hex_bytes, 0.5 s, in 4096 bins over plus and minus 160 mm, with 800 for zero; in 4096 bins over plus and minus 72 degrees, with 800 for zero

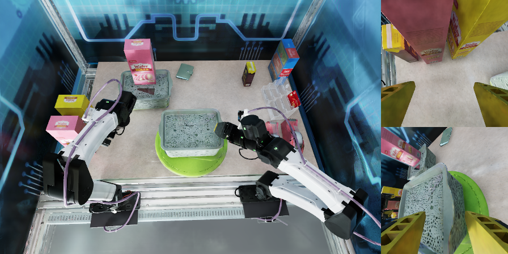R 146 749 400, -53 59 60, 77 64 4, 60. L -329 769 412, -60 77 21, 23 -8 97, 92. Camera 931, 2 87 48, 100 -2 0

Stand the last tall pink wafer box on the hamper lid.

8027FD7FC8008008005708877CC9188C185C7A8031
